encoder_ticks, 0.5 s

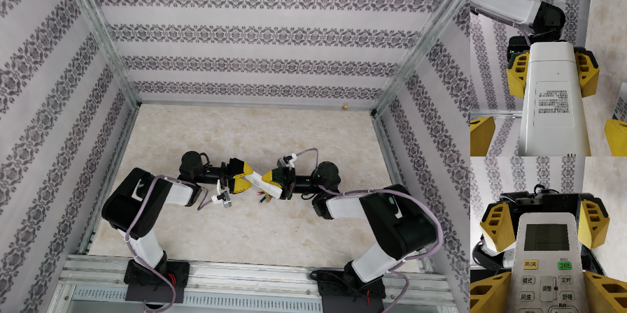R joints 24 99 30 69 -67 92, 254 -26 179, -1 100 0, -2 0 -100, 53. L joints -23 102 34 71 71 88, 268 26 182, -5 -100 0, 1 0 -100, 89. Camera -88 45 872, 53 3 -85, 5 -100 -1
2320,3173,2392,2831,1287,3094,53,1790,3208,2438,2853,2852,3048,89

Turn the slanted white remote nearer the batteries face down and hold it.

2320,3173,2392,2831,1287,3094,38,1789,3236,2461,2859,2850,3023,89
